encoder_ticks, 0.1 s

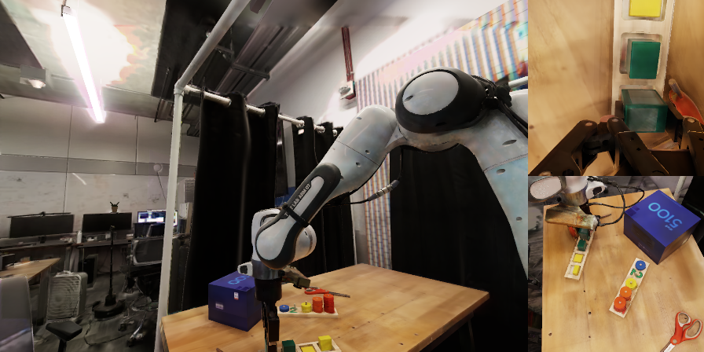R joints 4 13 22 -129 -6 139 -45, 481 241 39, -1 0 -100, -96 27 1, 37. Camera -74 489 392, 90 -41 14, -40 -91 -4
2095,2196,2300,584,1983,3632,1541,37

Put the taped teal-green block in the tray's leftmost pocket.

2096,2202,2298,579,1976,3645,1545,0
